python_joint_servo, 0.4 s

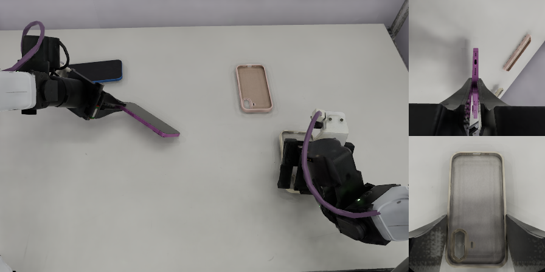R joints 33 75 14 24 28 24, 282 -210 37, 85 -3 -52, -7 -100 -6, 75. L joints -4 110 64 -3 25 -65, 440 175 68, 54 -45 -71, 54 -46 70, 8. Camera -108 24 707, 58 -5 -81, -5 -100 2
right.servo_j([0.569, 1.316, 0.242, 0.423, 0.493, 0.412])
right.gripper.move(0.075)
left.servo_j([-0.067, 1.913, 1.112, -0.047, 0.440, -1.129])
left.gripper.move(0.008)

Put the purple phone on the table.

right.servo_j([0.512, 1.387, 0.228, 0.604, 0.589, 0.339])
right.gripper.move(0.062)
left.servo_j([-0.059, 1.892, 1.112, -0.040, 0.475, -1.126])
left.gripper.move(0.000)
